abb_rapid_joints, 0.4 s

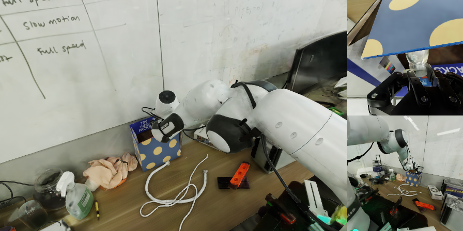R joints 8 71 -17 -67 4 167 22, 853 -65 194, 49 -19 -85, 33 94 -2, 29. Camera 117 398 902, 64 -48 -59, -62 -78 -4
MoveAbsJ [8.1,70.8,-17.0,-66.9,3.8,166.7,21.8], vmax, fine, tool0;
g_MoveTo 29.1;

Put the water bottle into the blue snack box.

MoveAbsJ [7.6,72.4,-16.6,-64.8,4.1,168.0,22.1], vmax, fine, tool0;
g_MoveTo 4.7;
